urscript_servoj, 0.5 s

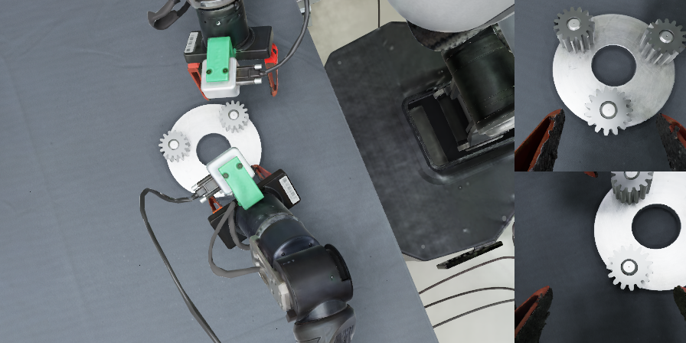R joints 4 133 -33 -47 -64 35, 222 -83 73, 5 55 -83, 91 -38 -19, 83. L joints -4 139 -44 52 55 -20, 278 40 62, 14 -63 -77, -98 -22 0, 61. Camera 294 153 823, -6 -16 -99, -93 38 0
servoj([0.0634, 2.3187, -0.5806, -0.8272, -1.1092, 0.6133]) # right
rq_move(0) # right
servoj([-0.0696, 2.4175, -0.7746, 0.9033, 0.9533, -0.3565]) # left
rq_move(67) # left

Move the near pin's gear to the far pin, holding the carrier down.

servoj([0.0107, 2.3018, -0.6577, -0.9289, -0.9595, 0.3129]) # right
rq_move(64) # left
